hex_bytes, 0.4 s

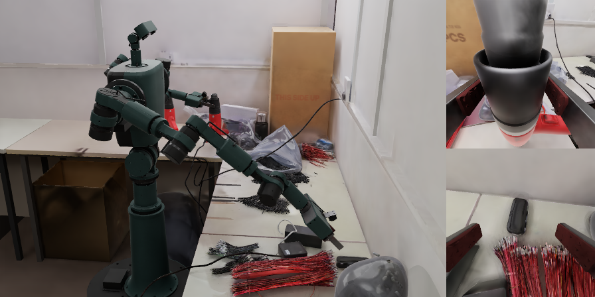R 351 745 1226, 68 73 3, 3 1 -100, 86. L -47 606 2353, 95 18 -27, -27 0 -96, 58. Camera 847, 0 34 94, 100 0 0

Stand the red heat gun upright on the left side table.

8038017FF7FD7FA8190006C450354DAB17F9786CB1
